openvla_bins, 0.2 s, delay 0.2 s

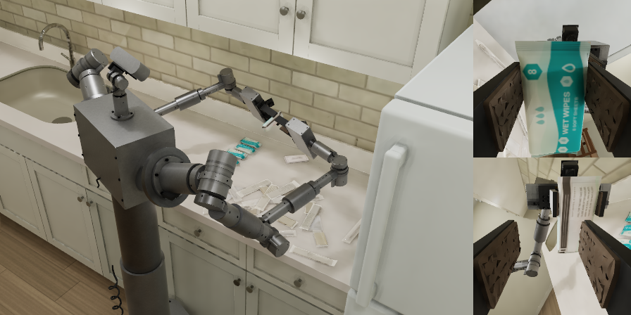R 166 -123 1922, -58 -47 66, 40 55 74, 42. L 148 -151 1993, 58 46 -67, -41 -54 -73, 41. Camera 1275, 0 -83 -56

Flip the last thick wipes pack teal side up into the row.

128 128 128 128 128 128 136 113 158 127 165 138 145 120
